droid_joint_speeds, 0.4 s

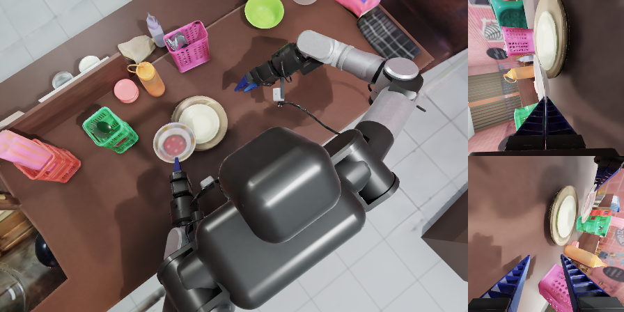R joints -28 -71 34 -89 54 -54 -85, 389 -203 81, 14 76 -63, 12 62 78, 58. L joints 24 41 -34 -139 -35 27 129, 312 120 86, 84 -39 -38, -35 16 -92, 4. Camera 84 47 1062, 13 -9 -99, -58 -81 0

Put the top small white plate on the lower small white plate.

[0.04, -0.05, 0.00, -0.01, -0.09, 0.04, -0.06, 0.42, -1.19, 0.43, -0.44, 0.23, 0.99, 0.08, 0.25, 1.00]
